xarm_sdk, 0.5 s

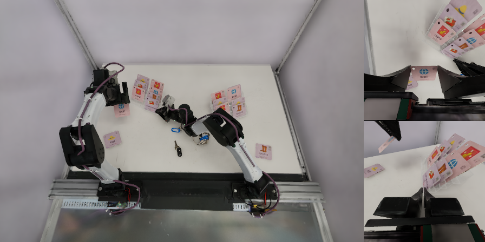R 406 162 39, 45 89 -5, 89 -45 2, 0. L 397 336 133, 58 -3 -81, 11 -99 12, 78. Camera -179 11 941, 50 2 -87, 2 -100 -1
right.set_servo_cartesian([405.8, 161.5, 39.0, 163.1, -86.8, 80.1])
right.set_gripper_position(0)
left.set_servo_cartesian([397.5, 336.4, 132.9, 171.9, -35.0, 10.9])
left.set_gripper_position(732)

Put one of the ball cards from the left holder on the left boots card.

right.set_servo_cartesian([400.8, 162.3, 22.6, 179.2, -84.3, 64.5])
left.set_servo_cartesian([282.3, 402.3, 61.8, 179.8, -17.8, 23.4])
left.set_gripper_position(684)
